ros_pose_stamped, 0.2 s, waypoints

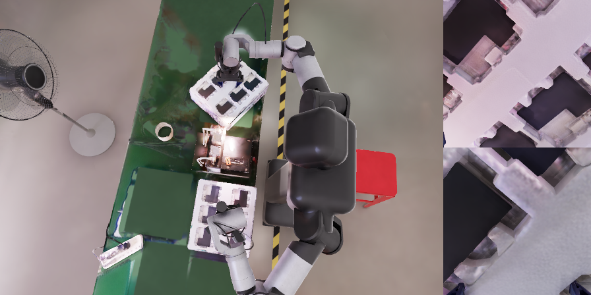R 347 -454 112, 1 -1 -100, -99 -11 -1, 71. L 294 216 197, 0 -1 -100, 73 69 -1, 102. Camera 306 220 1379, 3 -26 -97, -99 -13 0
right_pose: {position: {x: 0.3472, y: -0.4536, z: 0.1123}, orientation: {x: -0.744, y: 0.668, z: -0.006, w: 0.000}}
right_gripper: {position: 0.0709}
left_pose: {position: {x: 0.2938, y: 0.2163, z: 0.1965}, orientation: {x: -0.396, y: -0.918, z: 0.003, w: 0.001}}
left_gripper: {position: 0.1023}

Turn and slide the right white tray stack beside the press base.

right_pose: {position: {x: 0.3374, y: -0.4467, z: 0.1113}, orientation: {x: -0.770, y: 0.637, z: 0.000, w: 0.000}}
right_gripper: {position: 0.0598}
left_pose: {position: {x: 0.2938, y: 0.2163, z: 0.1964}, orientation: {x: -0.396, y: -0.918, z: 0.003, w: 0.001}}
left_gripper: {position: 0.1034}
